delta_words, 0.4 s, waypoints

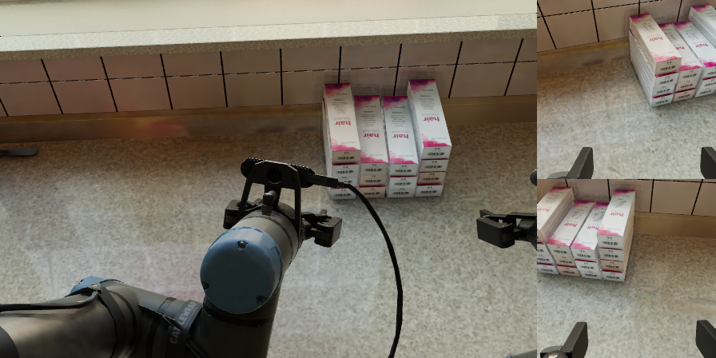R 312 733 551, -13 64 76, 98 0 17, 88. L 4 734 561, 18 64 74, 97 0 -24, 87. Camera 897, -3 76 65, 100 4 0

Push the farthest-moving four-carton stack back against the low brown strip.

done
